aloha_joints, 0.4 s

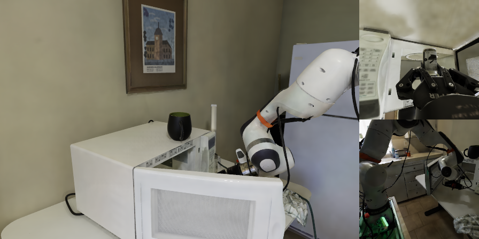R joints 23 33 -23 -116 138 141 -146, 713 61 139, 78 38 -49, -44 90 -1, 43. Camera 240 738 602, 65 -72 -22, -74 -67 1
[0.404, 0.584, -0.405, -2.022, 2.407, 2.460, -2.552, 0.49]

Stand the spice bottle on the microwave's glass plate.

[0.417, 0.695, -0.375, -1.833, 2.422, 2.538, -2.482, 0.04]
